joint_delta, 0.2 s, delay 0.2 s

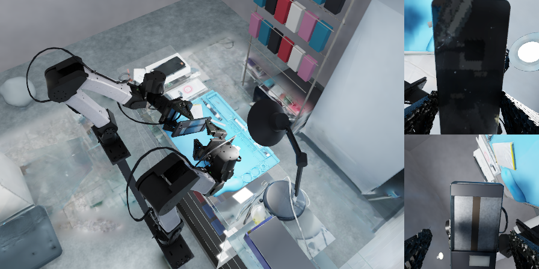R joints 9 90 25 52 -70 108, 279 -28 150, 20 98 -9, -51 2 -86, 94. L joints -12 72 21 32 63 -104, 243 22 165, 23 -96 -14, 52 0 85, 74. Camera -39 -493 1038, 30 44 -85, 83 -56 0

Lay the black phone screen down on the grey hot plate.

R540495496491566508500 L499500501495498507483
